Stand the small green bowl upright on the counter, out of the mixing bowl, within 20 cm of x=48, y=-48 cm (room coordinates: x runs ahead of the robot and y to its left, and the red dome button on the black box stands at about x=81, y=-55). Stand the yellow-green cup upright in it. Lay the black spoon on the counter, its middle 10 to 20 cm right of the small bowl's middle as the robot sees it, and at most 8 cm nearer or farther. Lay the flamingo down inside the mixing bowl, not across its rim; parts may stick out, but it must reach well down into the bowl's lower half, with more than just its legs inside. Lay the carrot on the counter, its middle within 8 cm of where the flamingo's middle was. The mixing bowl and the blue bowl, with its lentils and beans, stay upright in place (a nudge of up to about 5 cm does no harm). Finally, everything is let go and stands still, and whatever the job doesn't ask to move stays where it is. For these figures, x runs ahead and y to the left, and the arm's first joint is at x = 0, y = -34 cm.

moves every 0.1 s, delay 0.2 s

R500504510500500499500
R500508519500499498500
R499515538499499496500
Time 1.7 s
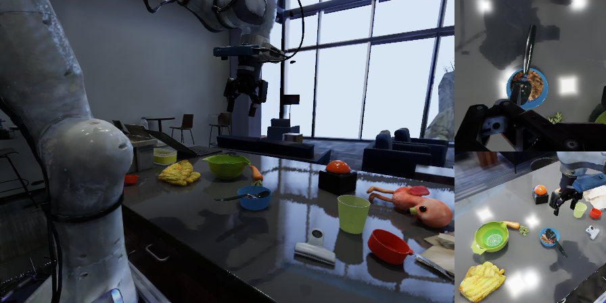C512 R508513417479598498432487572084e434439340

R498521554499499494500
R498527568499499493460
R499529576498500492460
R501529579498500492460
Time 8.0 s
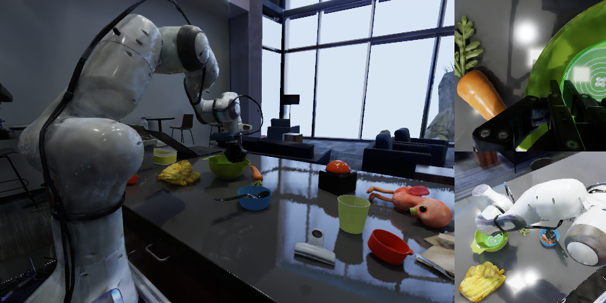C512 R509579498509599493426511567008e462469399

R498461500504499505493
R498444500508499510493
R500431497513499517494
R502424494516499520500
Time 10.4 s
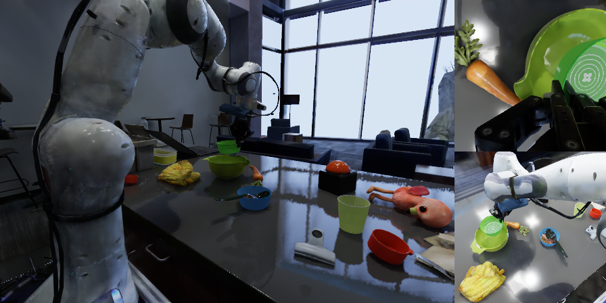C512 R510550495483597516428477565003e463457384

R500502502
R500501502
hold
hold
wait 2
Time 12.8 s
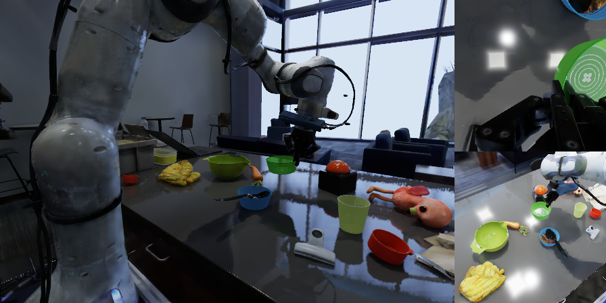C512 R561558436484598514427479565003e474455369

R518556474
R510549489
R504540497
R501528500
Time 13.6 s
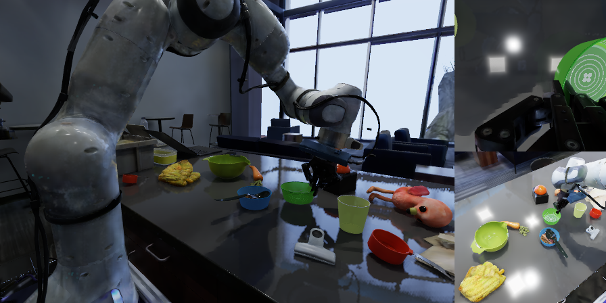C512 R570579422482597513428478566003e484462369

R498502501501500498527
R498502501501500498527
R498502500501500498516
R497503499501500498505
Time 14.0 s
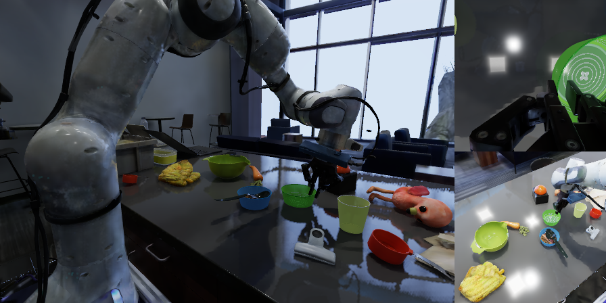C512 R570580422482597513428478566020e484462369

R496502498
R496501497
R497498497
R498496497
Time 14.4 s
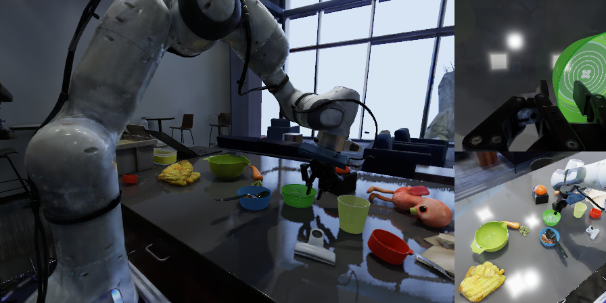C512 R570581423484598514427479565030e484462369

R499495497
R499496498
R499498499
hold
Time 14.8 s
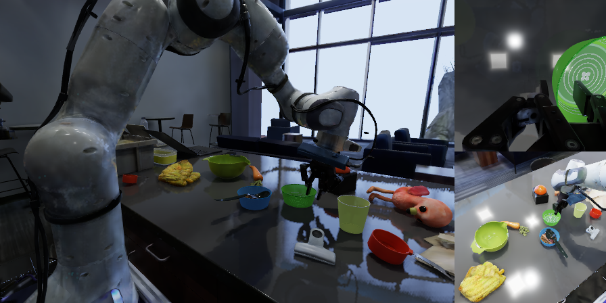C512 R570581422484598514427479565030e483462369

hold
R500502500
hold
hold
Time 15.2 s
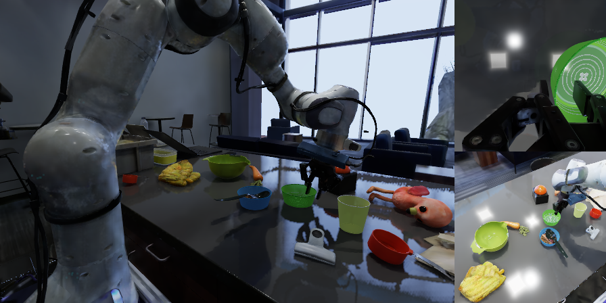C512 R569580422484598514427478565030e483461368

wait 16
R502500501
R502500501
R502500501
R502500501
R504489498
R505478495
R507461484497502498500
R506448473494503496500
R504441458487507490500
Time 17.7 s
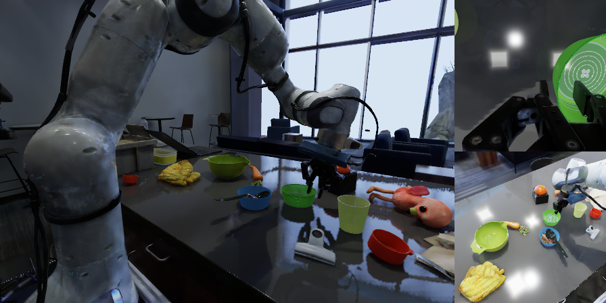C512 R571579422485598515427479565030e482461368

R500440448482512485500
R494450443480515483500
R488461441480515483500
R486483453487511488500
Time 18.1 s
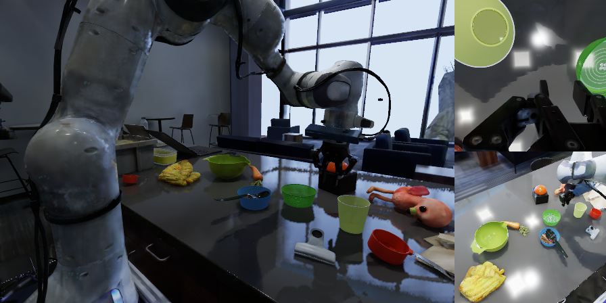C512 R578564411497600503430496571031e477456365

R486501464493507493500
R487508478497504497500
R489507486498503498500
R490502493499502498500
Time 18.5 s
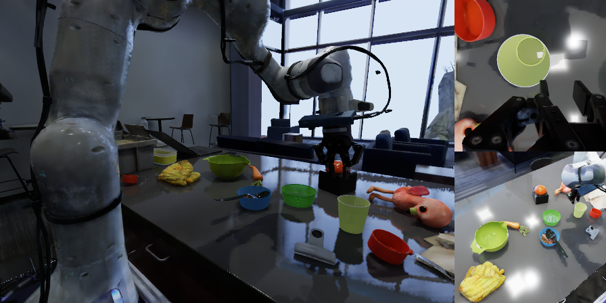C512 R578557398508599490437513576031e469450362

R491498496
R491497497
R491497496
R491497497
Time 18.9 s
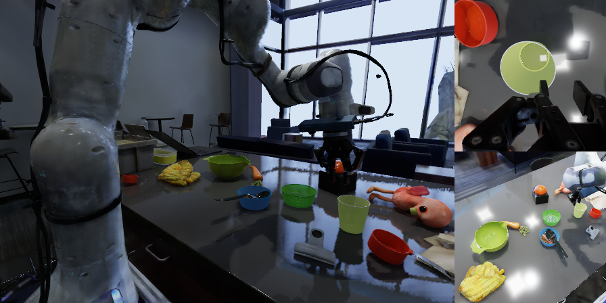C512 R578559396509599489437514577031e469450362

R492497498
R495497498
R498499499
hold
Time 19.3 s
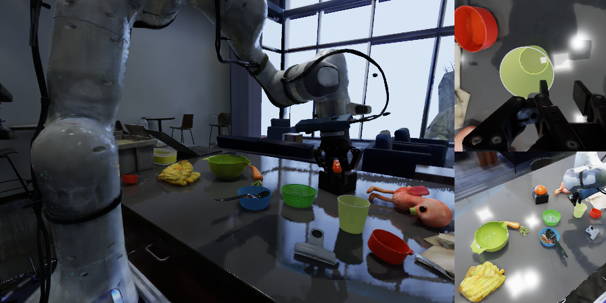C512 R576559396510599488439515577031e467449361

R502501500
R502502501
R502501501
R502501501
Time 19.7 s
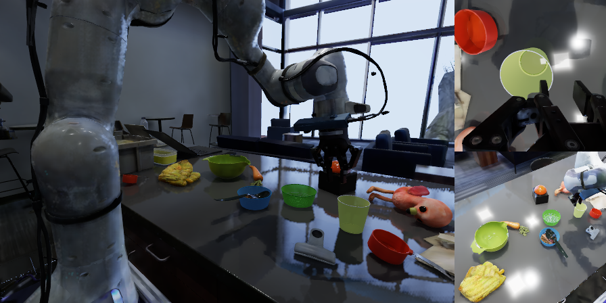C512 R575558395510599489439515578031e466448360

R502501501
R502501501
R502501501
R502501501
R502501501
R502501501
R502501501
R502501501
R502501501
R502500501
R502500501
R502499501
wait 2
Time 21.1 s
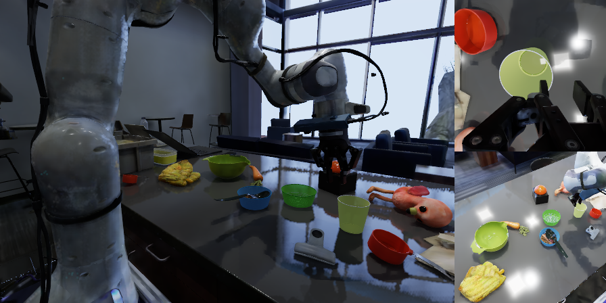C512 R575559395510599488439515578031e466448360

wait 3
R503506499
R506512499
R507519498
R507524497
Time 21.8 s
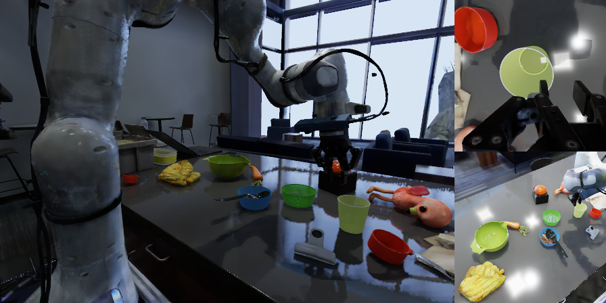C512 R576559395510599488439515577031e467449361

R507527496
R506528495
R505525495
R503522495
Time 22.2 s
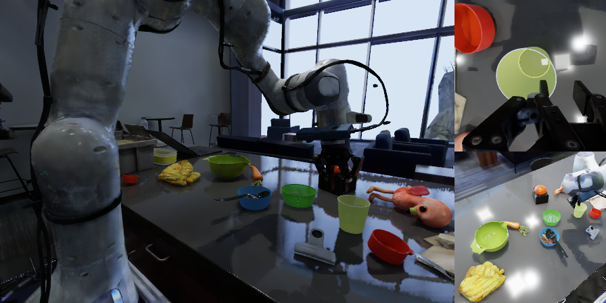C512 R577565395510599488438516577031e470451363

R502518495
R501516495
R500510495
R499506496
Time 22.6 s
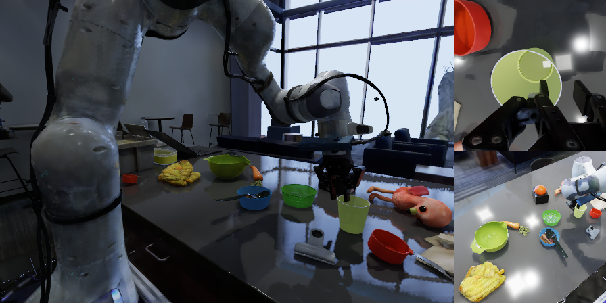C512 R578572395510599487438516577031e473453365

R499502496
R499500497
R498500497502501500470
R498500497502501500470
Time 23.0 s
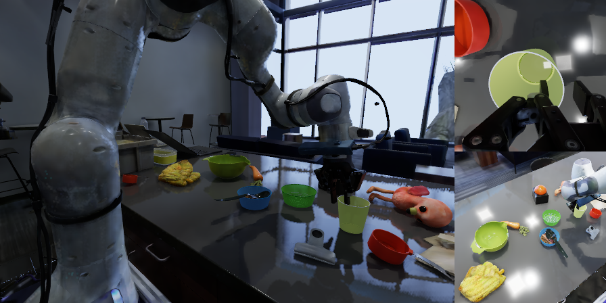C512 R579574395510599487438516577031e474454365

R498500497502501500470
R497501498502500500484
R496501500
R495501501
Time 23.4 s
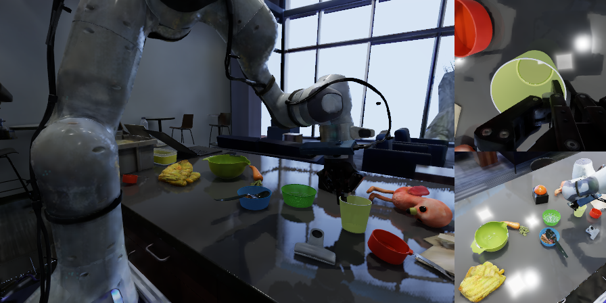C512 R580574394510599487439517578004e475454365

R494501501
R494500501
R494500501
R495500501
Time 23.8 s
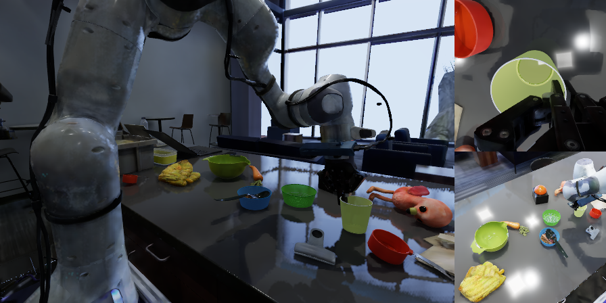C512 R580574393511599488440516578004e474454364

R497500501
R499490500
R500480500
R498461503
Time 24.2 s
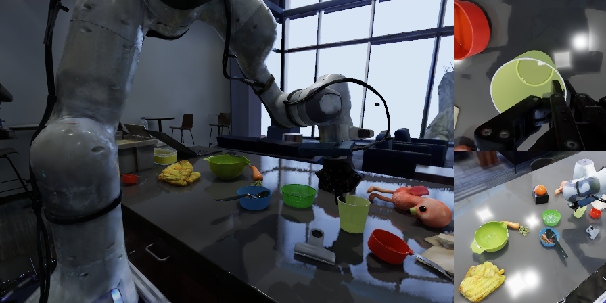C512 R578574394510599489439515578004e473453364

R496444507
R488440525
R481443542
R474461559
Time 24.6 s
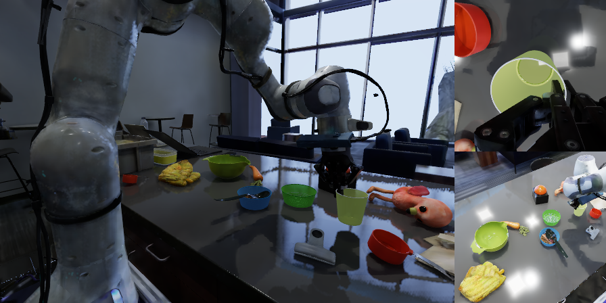C512 R577567395510599490438514577004e470451363

R470479568498503500496
R470491570497503500496
R472497569496503499496
R478497561496503499496
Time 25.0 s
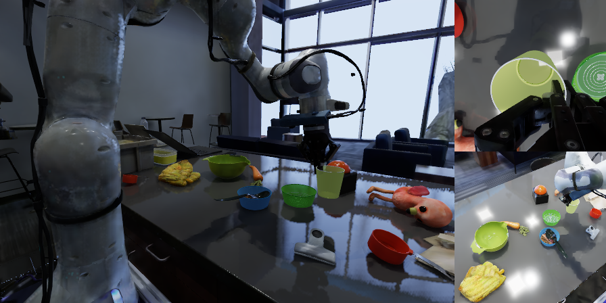C512 R566556412509599492436512576004e463447362

R485497555496504498496
R494497542496504498496
R501498532496504498496
R509497518495503498496
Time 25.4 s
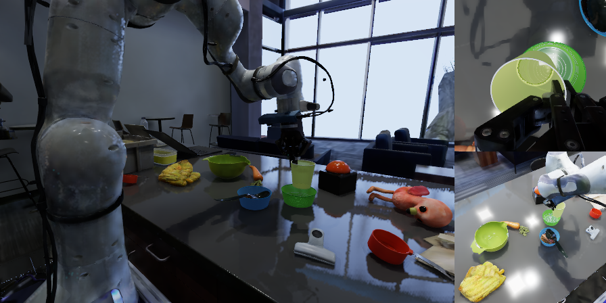C512 R554556431508599492436511576004e461448366

R513497509495503497496
R515496504496503497496
R515496503496504497496
R515496503496504497496
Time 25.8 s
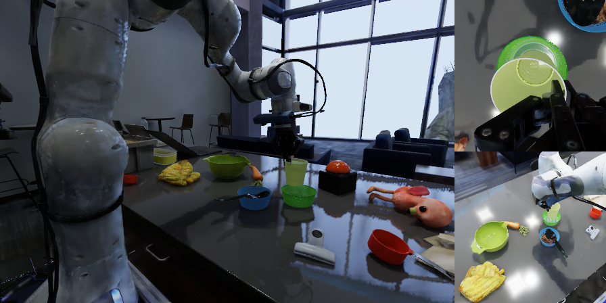C512 R552557437507599492436511576004e462449369

R515496503496503497496
R514496504497502497496
R511496504498502498496
R507496503
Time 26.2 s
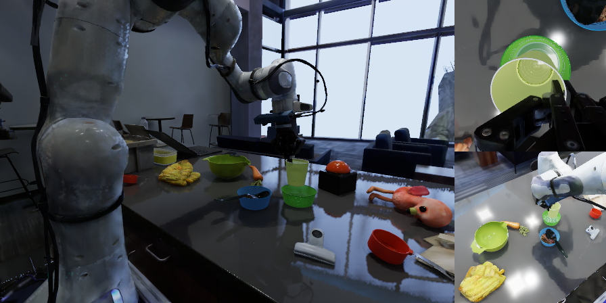C512 R553557436508599490438513577004e463449369

R504496501
R501497500
R499498499
R498500498
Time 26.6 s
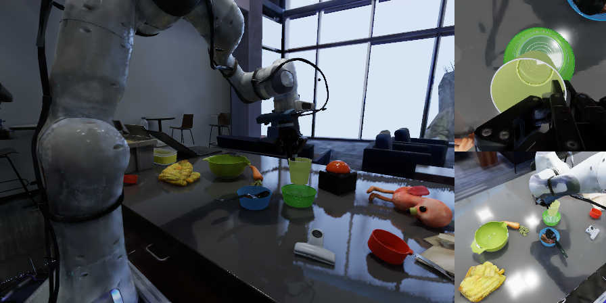C512 R556556438509599488439515578004e464451371

R498500498
R498500498
R498500499
R498500499
R498500499
R498500499
R498500499
R498500499
R498500499
R498500499
R498500499
R498499499
R499499499
R499498500
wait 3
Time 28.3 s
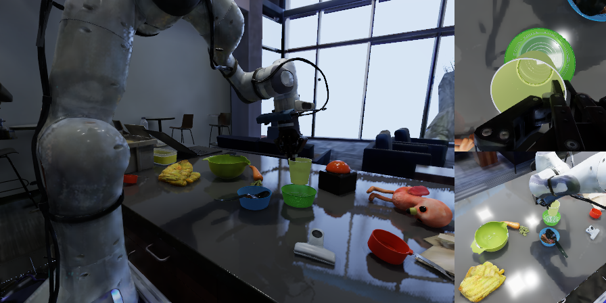C512 R555556437509599488439515578004e464451371

hold
R498510501502499498496
R497520501503499497496
R497530501503500497496
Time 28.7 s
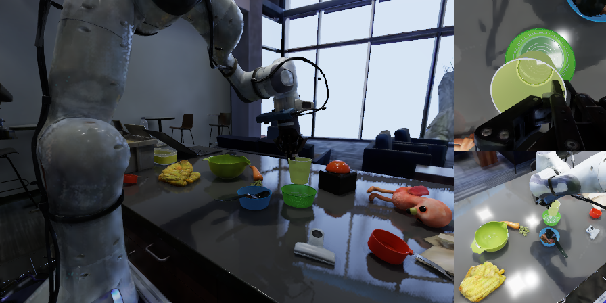C512 R555556437509599488439515578004e464450371

R498536500502500498496
R500532500
R504528502
R507524504
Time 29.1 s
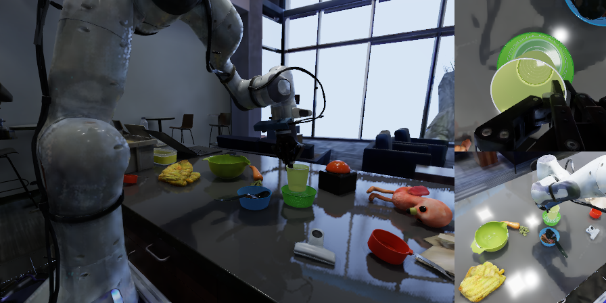C512 R553563437511599491438514578004e464450371

R508523504
R508518504
R508513504
R509509504500501498527
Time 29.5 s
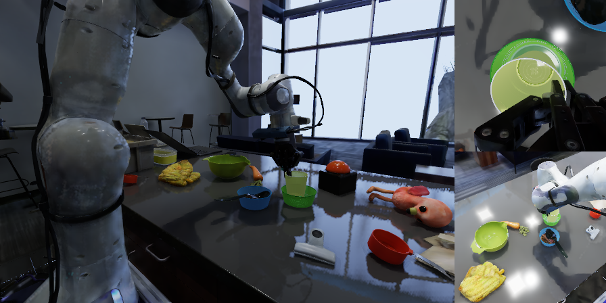C512 R552569437511599491438514577004e465451372

R509506504501501498527
R508505504501501498527
R508506503500501499516
R507506502
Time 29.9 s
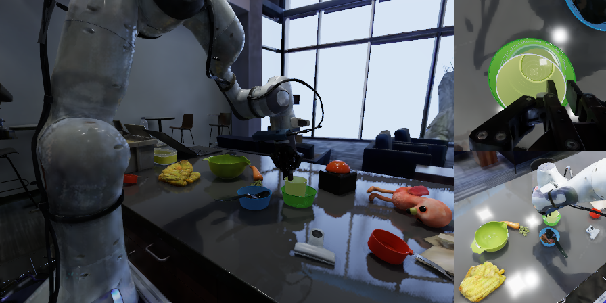C512 R553570437511599491438514577021e465452372

R506505502
R506503502
R505500503
R504498503
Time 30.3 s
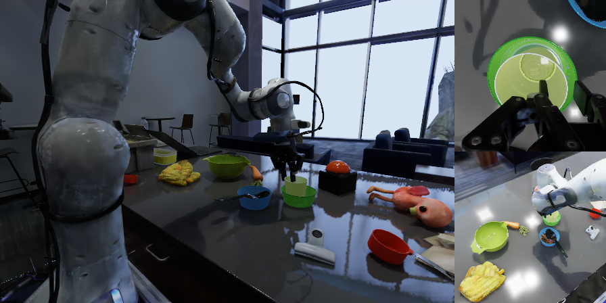C512 R553572437512599491439514578031e466452373

R502497502
hold
hold
R498500498
